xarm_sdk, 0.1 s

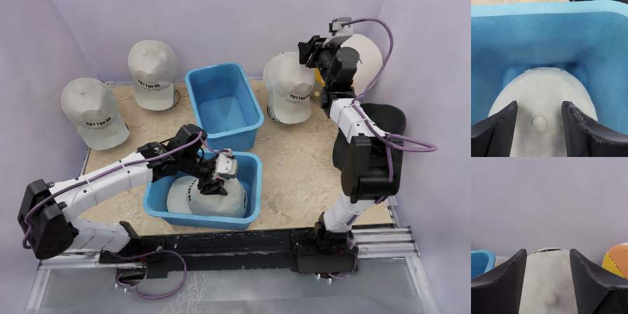R 537 -275 357, 97 21 15, 22 -97 -13, 46. L 147 -4 175, -14 -79 -60, -98 18 -2, 46. Camera -171 -28 893, 50 -1 -87, -4 -100 -1
right.set_servo_cartesian([536.7, -275.2, 356.7, -41.8, -78.8, -125.7])
right.set_gripper_position(433)
left.set_servo_cartesian([147.2, -4.1, 174.9, -178.5, -53.3, -101.9])
left.set_gripper_position(433)

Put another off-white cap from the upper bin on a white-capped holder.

right.set_servo_cartesian([536.7, -275.3, 356.7, -41.7, -78.8, -125.8])
right.set_gripper_position(432)
left.set_servo_cartesian([145.1, -1.1, 172.0, -179.7, -52.6, -100.9])
left.set_gripper_position(436)
